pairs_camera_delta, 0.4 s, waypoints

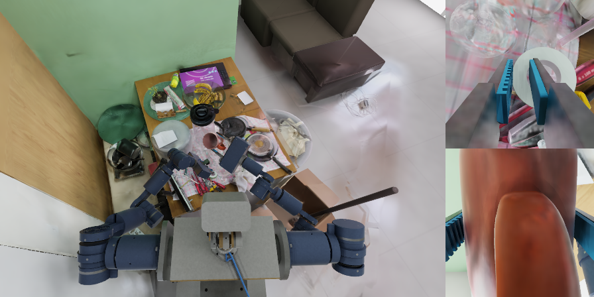R -38 -36 1133, -79 -54 30, -48 84 25, 74. L -66 132 1351, 55 34 76, 51 58 -63, 14. Camera 1288, 2 -49 -87

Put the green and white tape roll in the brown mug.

R: position x=+2 y=-1 z=+1 rotation rx=+0.8 ry=+0.7 rz=-0.2 grip=-41 | L: position x=-13 y=-11 z=-11 rotation rx=+0.1 ry=+0.1 rz=-0.5 grip=-9
